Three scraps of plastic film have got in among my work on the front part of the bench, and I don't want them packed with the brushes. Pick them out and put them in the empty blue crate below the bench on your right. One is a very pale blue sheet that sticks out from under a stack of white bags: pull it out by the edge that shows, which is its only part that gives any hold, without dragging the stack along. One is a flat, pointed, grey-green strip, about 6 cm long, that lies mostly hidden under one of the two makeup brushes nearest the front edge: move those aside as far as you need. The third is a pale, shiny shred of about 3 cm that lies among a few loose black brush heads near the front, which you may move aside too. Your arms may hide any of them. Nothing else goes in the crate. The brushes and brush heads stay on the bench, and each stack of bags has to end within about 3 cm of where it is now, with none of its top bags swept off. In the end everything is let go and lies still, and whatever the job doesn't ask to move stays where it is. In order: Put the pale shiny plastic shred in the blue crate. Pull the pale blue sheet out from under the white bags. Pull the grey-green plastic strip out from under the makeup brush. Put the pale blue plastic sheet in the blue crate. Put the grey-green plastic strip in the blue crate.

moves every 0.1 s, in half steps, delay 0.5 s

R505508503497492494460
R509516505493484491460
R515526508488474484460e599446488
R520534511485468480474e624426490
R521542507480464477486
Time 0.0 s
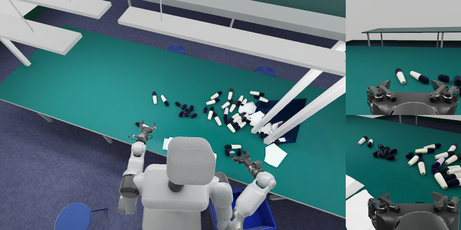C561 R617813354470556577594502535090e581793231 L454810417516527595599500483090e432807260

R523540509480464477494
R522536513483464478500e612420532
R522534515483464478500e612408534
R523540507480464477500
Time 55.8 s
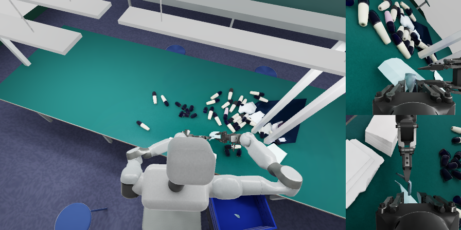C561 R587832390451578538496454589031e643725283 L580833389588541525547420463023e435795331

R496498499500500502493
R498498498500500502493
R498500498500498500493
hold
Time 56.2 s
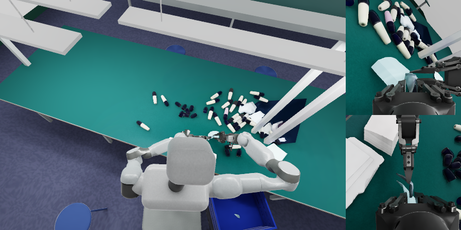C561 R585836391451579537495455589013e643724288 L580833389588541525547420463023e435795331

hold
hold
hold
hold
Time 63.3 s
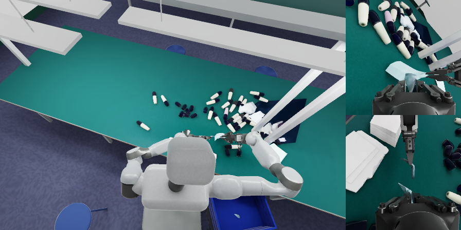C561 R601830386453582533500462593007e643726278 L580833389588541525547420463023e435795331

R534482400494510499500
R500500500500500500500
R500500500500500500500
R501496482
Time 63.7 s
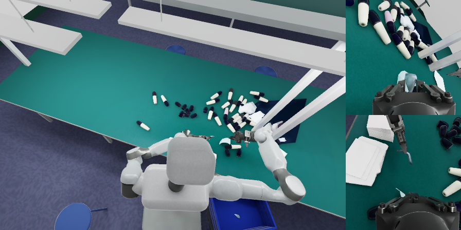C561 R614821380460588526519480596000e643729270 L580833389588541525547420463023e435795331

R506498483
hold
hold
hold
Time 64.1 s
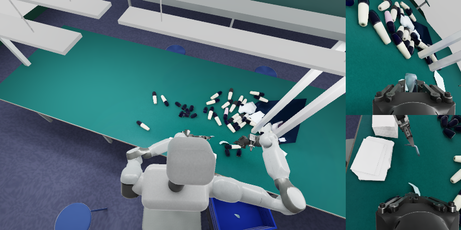C561 R618818370462590523522485596000e641733260 L580833389588541525547420463023e435795331

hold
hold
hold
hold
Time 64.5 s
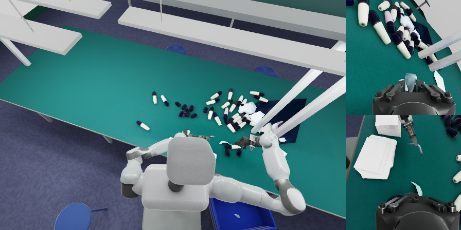C561 R618818368462590523524485596000e641734259 L580833389588541525547420463023e435795331

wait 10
R497518507505498493530
R496534513510496488530
R488558514516492482523
R486574518519492475507
R478582513519490475500
R478584513519488475500
R479572509515490480500
R480562505510492484500
R486544504506494489500
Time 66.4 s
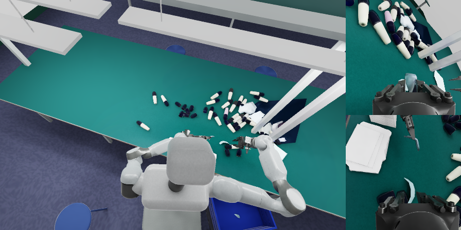C561 R619828374475590534517469594029e641733259 L580833389588541525547420463023e435795331

R488530502503494492500
R494516499
R495508497
hold
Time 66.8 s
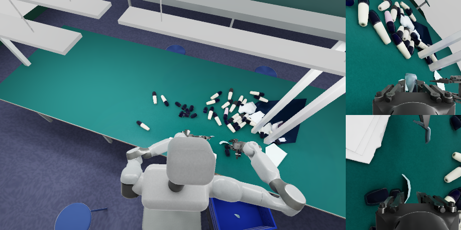C561 R616840378486588544507456590029e642731262 L580833389588541525547420463023e435795331

hold
hold
hold
hold
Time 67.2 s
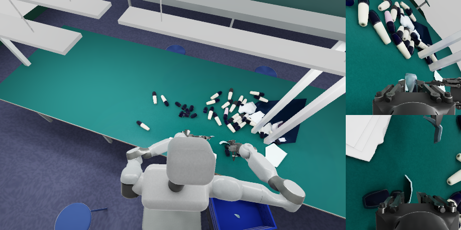C561 R615845378489588546502454589029e643729266 L580833389588541525547420463023e435795331

hold
R499508506500500500492
R498516512500500500492
R499528518500500500495
R497536523
R499536518
R498530514
R499522510
R499514506
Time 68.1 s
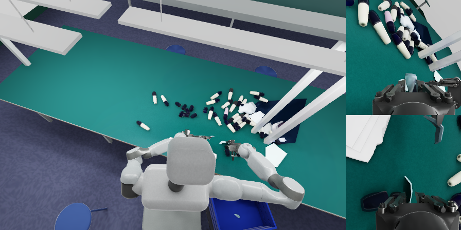C561 R614848381488587547503453588023e643728272 L580833389588541525547420463023e435795331

R500508502500500498477
R502504500500500498477
R502502500500500500488
R502500500500500500492
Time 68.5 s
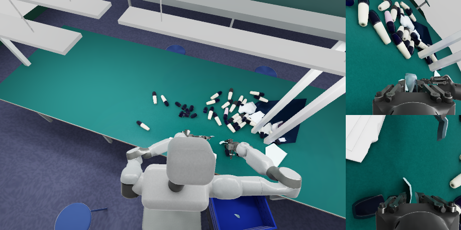C561 R613854384488588547502453588023e643725281 L580833389588541525547420463023e435795331

R502500500500500500492
R502500500498500500492
hold
hold
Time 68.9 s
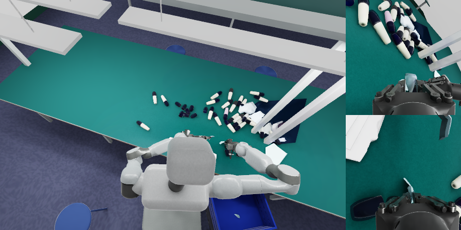C561 R613855385489588547502453588009e643725284 L580833389588541525547420463023e435795331

hold
hold
hold
hold
hold
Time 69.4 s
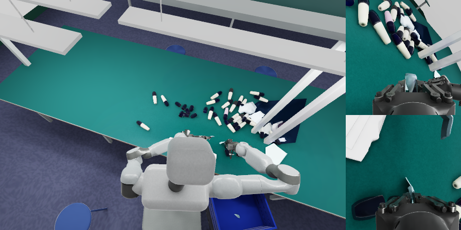C561 R613855384489588546502454589009e643725284 L580833389588541525547420463023e435795331

hold
R499492496
R499484492
R498474486
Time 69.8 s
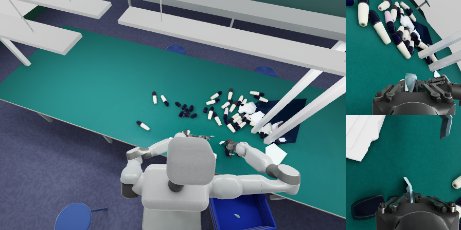C561 R613855384489588546502454589009e643725284 L580833389588541525547420463023e435795331

R499468480
R499464480
R499464482
R497464482
R497464482
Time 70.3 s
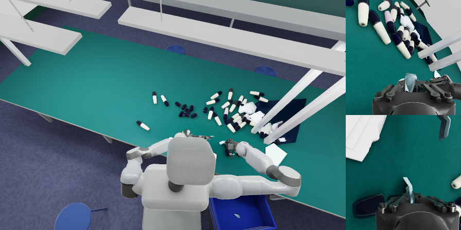C561 R613852383489588545501455589009e643726279 L580833389588541525547420463023e435795331

R497462482
R498458484500502502492
R498450488492502503492
R499444494488502502492
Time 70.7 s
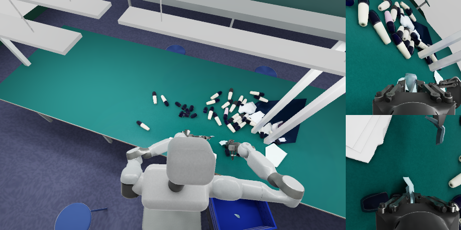C561 R613846379489588545501455589009e643729268 L580833389588541525547420463023e435795331

R499438504490502501492
R496440503488502504492
R498448502490500503492
R501456506494500501492
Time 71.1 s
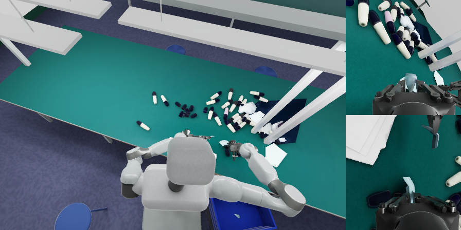C561 R613838374488590542502458591009e641732260 L580833389588541525547420463023e435795331

R503470504494502501492
R501480504
R500490502
hold
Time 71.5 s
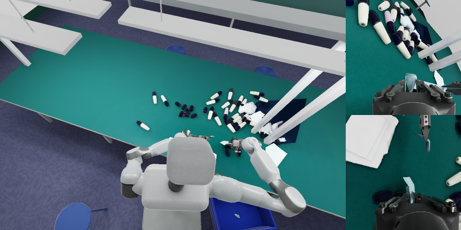C561 R613827374487593533504467594009e641732260 L580833389588541525547420463023e435795331

hold
hold
R511500476498502500492
R522502454496506503492
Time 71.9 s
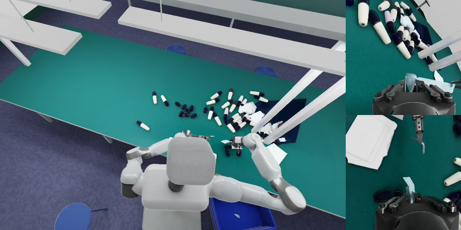C561 R613823374487594531505469595009e641733261 L580833389588541525547420463023e435795331

R537504424497514505492
R548506402497516507492
R553506391495518509492
R555506391495520507492
R553506393495520507492
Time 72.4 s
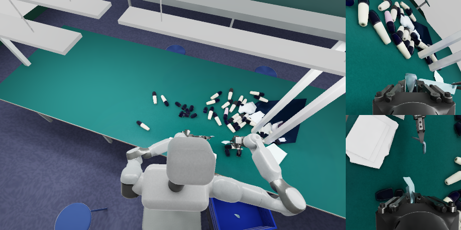C561 R614822371487594530505470595009e640734257 L580833389588541525547420463023e435795331

R551508392495520507492
R551510390495520507492
R550510388493520507492
R550512388493520505492e446464435
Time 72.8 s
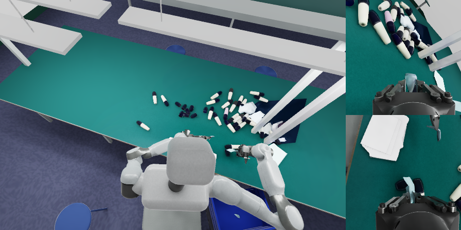C561 R623823353485595529516473595009e633738239 L580833389588541525547420463023e435795331

R550514388494520503492e449454441
R547516380492520501492
R545516380492518501492
R540518383494518501492
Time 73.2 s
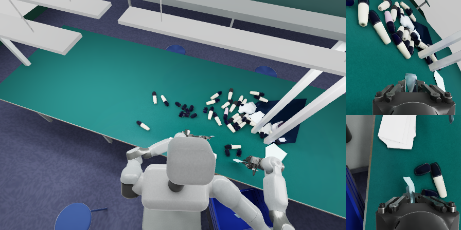C561 R634824329484595527529479593009e620738221 L580833389588541525547420463023e435795331

R540520383494520501492e450462461
R536524384492520501492e457460468
R533530378490518501492
R530544387492520501492
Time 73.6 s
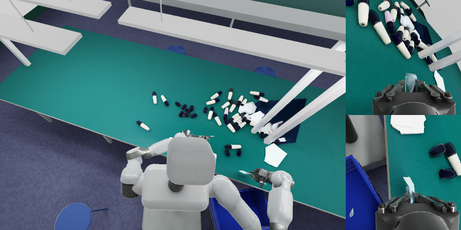C561 R642827308485596525540482590009e610732210 L580833389588541525547420463023e435795331

R529556393492522501492
R521574410497520496492
R520588426505516491492
R508602446512512488492
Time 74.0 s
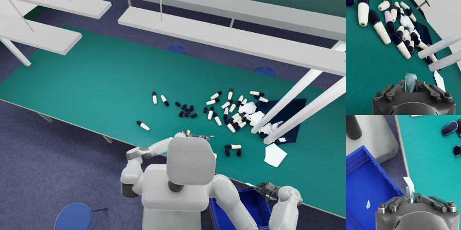C561 R649830289487596524549486586009e602729204 L580833389588541525547420463023e435795331

R506608459516510484492
R497614476516508484492
R492618487514508486492
R490618497514508488492
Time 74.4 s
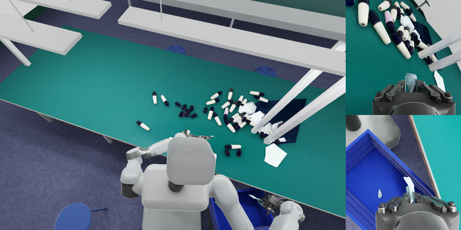C561 R655843270493597522559486579009e594731200 L580833389588541525547420463023e435795331

R490618499514508488492
R490620501514508486492e483568523
R490620501514508486492e494564527
R487622496512506488492
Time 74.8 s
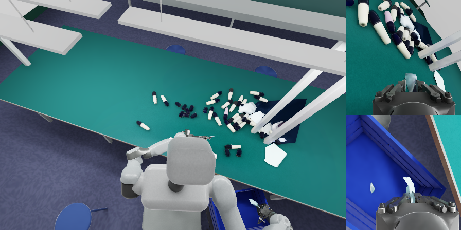C561 R658867263509594533560469574009e583747199 L580833389588541525547420463023e435795331

R492622499514506486492
R492622499514506486492
R490622499512506488492e520582568
R492612499509506491492e533572574
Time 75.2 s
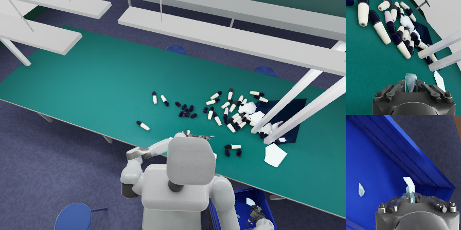C561 R658889263521588542558454567009e578763204 L580833389588541525547420463023e435795331

R494600501503502493492
R498574502
R501556504
R505534503
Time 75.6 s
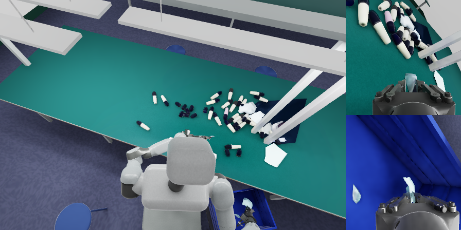C561 R658912263533580550555440559009e578778214 L580833389588541525547420463023e435795331

R502524502
R502512500500500500540
R502504500500500500540
R502500500500500500534
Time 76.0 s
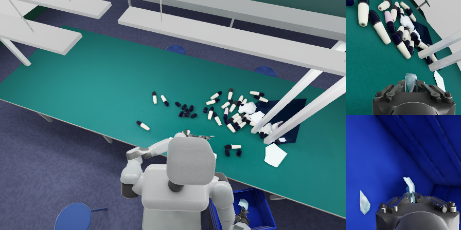C561 R657928263536578551553438557009e583789227 L580833389588541525547420463023e435795331

R500500500500500500515
hold
hold
hold
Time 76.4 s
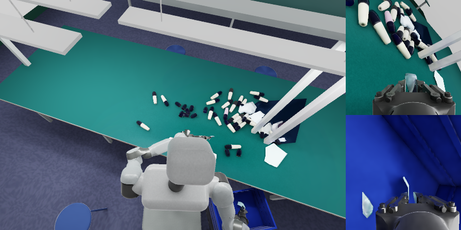C561 R657931263536578551553438557035e585793232 L580833389588541525547420463023e435795331

hold
hold
hold
hold
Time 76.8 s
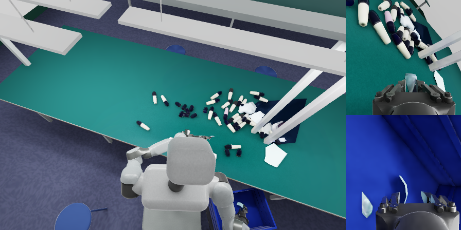C561 R657931263536578551553438557050e585793233 L580833389588541525547420463023e435795331

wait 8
R497490494
R492482489
R485470478498498502500
R480464471495498505500
R484460474491498507500
R487462482488496512500
